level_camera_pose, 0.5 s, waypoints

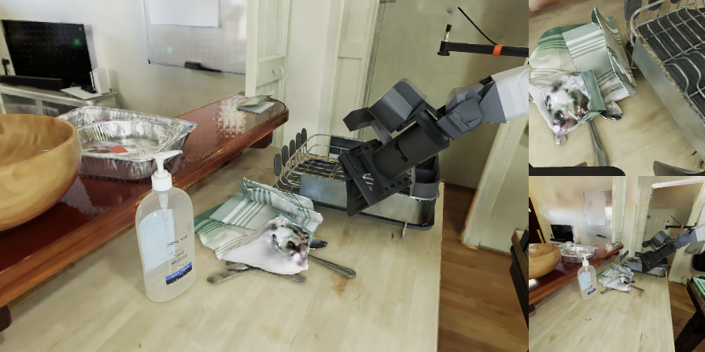R 203 330 558, -41 75 51, 77 -1 63, 72. Camera 474, 2 44 90, 100 -4 0
R551582389459575551577499563072

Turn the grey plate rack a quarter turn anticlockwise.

R551580389457574552578500563074
